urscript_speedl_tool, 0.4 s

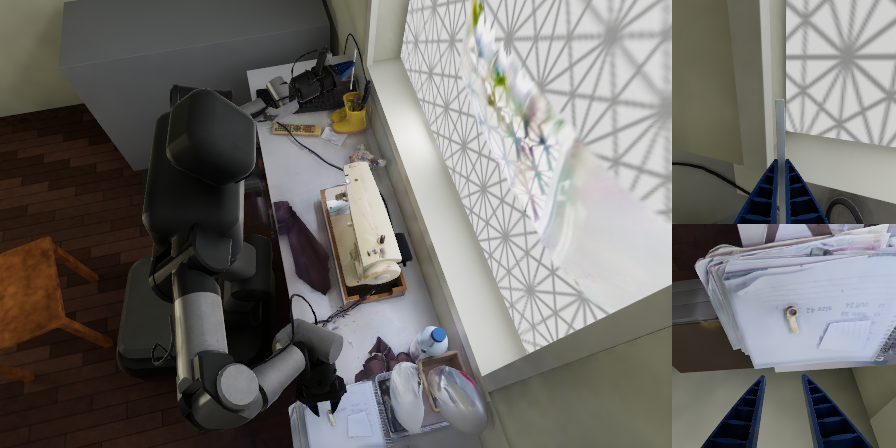R -32 1220 80, 7 88 -46, 99 0 15, 31. L 51 1096 1206, 84 -7 54, 54 -2 -84, 5. Camera 1381, 0 89 46, 100 0 0

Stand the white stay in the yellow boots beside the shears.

speedl(in_tool([0.000, 0.000, 0.000, 0.00, 0.00, 0.00]), a=5) # right
rq_move(175) # right
speedl(in_tool([-0.112, -0.001, -0.017, 0.00, 0.00, 0.00]), a=5) # left
rq_move(255) # left
